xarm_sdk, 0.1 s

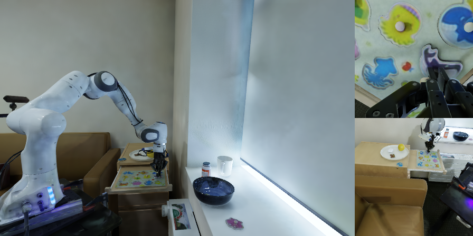R 590 -88 -12, -7 2 -100, 98 -19 -8, 11. Camera -204 -851 506, 79 60 -13, 61 -79 0
arm.set_servo_cartesian([590.3, -87.7, -11.6, -175.7, -0.1, 78.7])
arm.set_gripper_position(105)

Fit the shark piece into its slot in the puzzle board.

arm.set_servo_cartesian([590.5, -87.3, -6.1, -175.7, 0.2, 78.9])
arm.set_gripper_position(0)
